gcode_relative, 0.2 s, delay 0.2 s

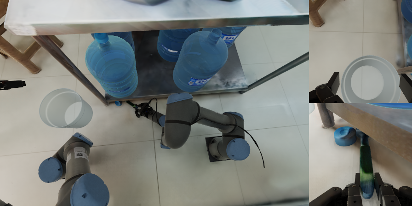R 366 71 24, 54 65 -53, 77 -64 0, 23. L 373 546 521, 48 -1 -88, 1 -100 1, 87. Camera 77 4 1089, 28 -7 -96, -10 -99 5

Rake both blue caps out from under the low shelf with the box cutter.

T1 G91 G1 X-17.7 Y8.2 Z-0.3 A0.0 B0.0 C0.0 S0.1
